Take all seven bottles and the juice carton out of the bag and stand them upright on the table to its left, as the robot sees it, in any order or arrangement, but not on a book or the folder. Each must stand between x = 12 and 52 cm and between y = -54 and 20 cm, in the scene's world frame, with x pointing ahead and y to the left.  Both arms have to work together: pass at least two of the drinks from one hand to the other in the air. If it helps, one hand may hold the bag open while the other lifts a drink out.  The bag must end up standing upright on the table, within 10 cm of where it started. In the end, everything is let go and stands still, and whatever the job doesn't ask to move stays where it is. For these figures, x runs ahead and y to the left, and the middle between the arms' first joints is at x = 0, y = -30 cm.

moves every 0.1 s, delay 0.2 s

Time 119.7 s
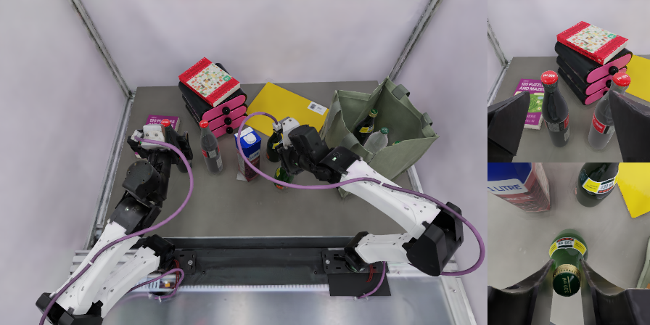C560 R526697361464571560585498553027 L441657366501494600600500499085

R484477522515505512490
R486481518513505510490
R488485516512504509490
R489488514511504508490
R491491512509504507490
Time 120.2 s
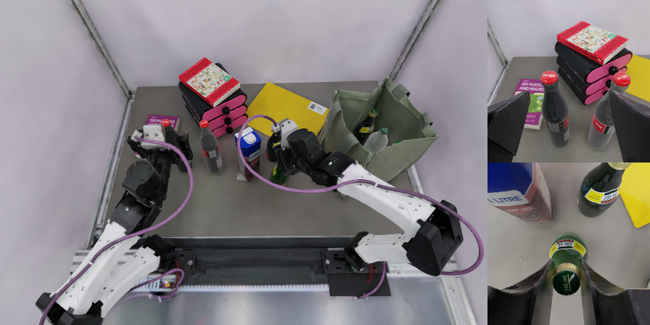C560 R523698364461566564585499552027 L441657366501494600600500499085

R492494510508504506490
R494497508507504505490
R494496507506503504490
R495496505505503504490
R496496503503503503490
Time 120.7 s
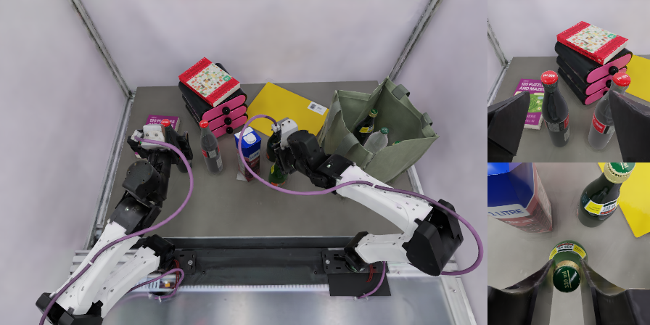C560 R522698366460561568586500551027 L441657366501494600600500499085

R496497503503503503490
R497496503503503503490
R497497503503503503490
R497496502503503503490
R497497502502502502490
